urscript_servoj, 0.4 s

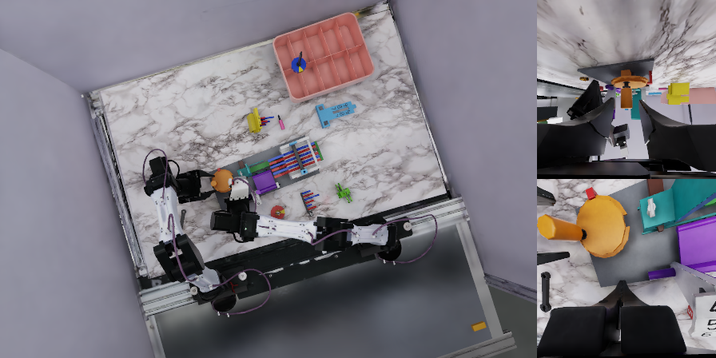R joints 68 137 113 -45 33 73, 253 167 29, 59 7 -81, -13 -98 -18, 0. L joints 5 114 79 -63 30 -74, 339 226 73, -6 -50 -86, 99 -15 1, 44. Camera 228 49 1462, 5 -1 -100, -29 -96 0
servoj([1.1935, 2.3960, 1.9639, -0.7925, 0.5679, 1.2705]) # right
rq_move(255) # right
servoj([0.0936, 1.9841, 1.3845, -1.0918, 0.5311, -1.2897]) # left
rq_move(131) # left

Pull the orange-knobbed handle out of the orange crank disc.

servoj([0.0780, 1.9942, 1.3606, -1.0558, 0.5391, -1.3053]) # left
rq_move(128) # left
